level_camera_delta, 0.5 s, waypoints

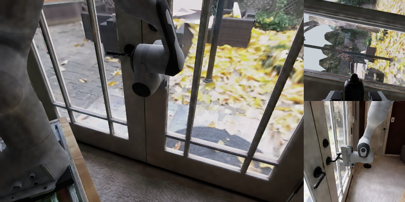R 61 381 852, 36 0 93, 15 99 -6, 31. Camera 560, 0 59 81, 100 1 0

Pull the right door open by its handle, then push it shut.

R501505499503500509492
